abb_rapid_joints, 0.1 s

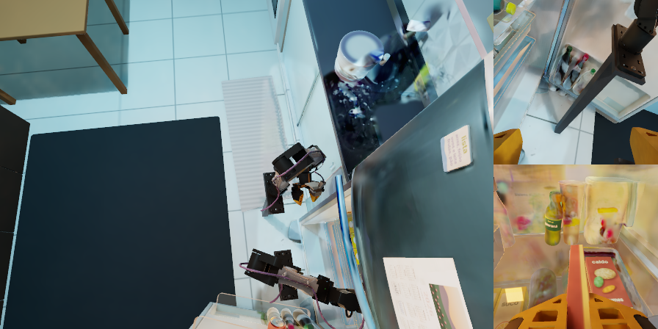R joints -27 50 21 22 -17 -6, 309 -297 128, 98 -17 -12, -17 -98 6, 8. L joints 28 89 35 -82 52 118, 133 113 -2, -1 -90 -43, -91 -16 37, 70. Camera -166 -89 1248, 4 31 -95, 99 -11 0
T_ROB_R: MoveAbsJ [-27.2,49.7,21.1,21.8,-17.1,-5.7], vmax, fine, tool0;
T_ROB_R: g_MoveTo 7.9;
T_ROB_L: MoveAbsJ [28.2,88.6,34.7,-81.6,52.4,117.7], vmax, fine, tool0;
T_ROB_L: g_MoveTo 69.8;

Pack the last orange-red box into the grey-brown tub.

T_ROB_R: MoveAbsJ [-26.7,50.0,22.9,24.0,-13.6,-5.1], vmax, fine, tool0;
T_ROB_R: g_MoveTo 0.0;
T_ROB_L: g_MoveTo 70.2;
